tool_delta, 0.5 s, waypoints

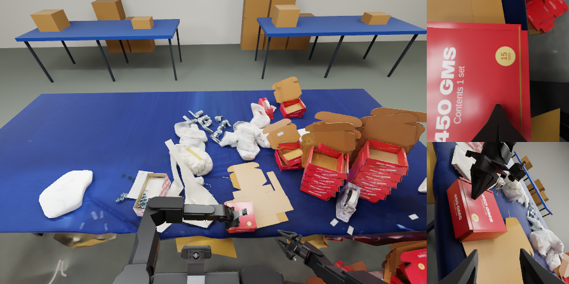R 300 985 334, -74 21 64, 27 -78 57, 41. L 121 1075 437, 57 82 5, 7 1 -100, 0. Camera 1146, -1 71 70, 100 2 0

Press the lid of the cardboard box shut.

R493534476511487525501 L497511504498501500500
